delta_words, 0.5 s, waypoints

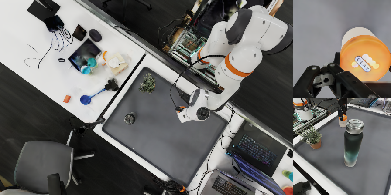R 271 1093 -42, -6 100 0, 94 5 -35, 72. Camera 1169, 0 100 6, 100 0 0

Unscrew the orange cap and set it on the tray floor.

R right 5 down 8 away 6 tipaway 2 ccw 64 tipright 2 close 19
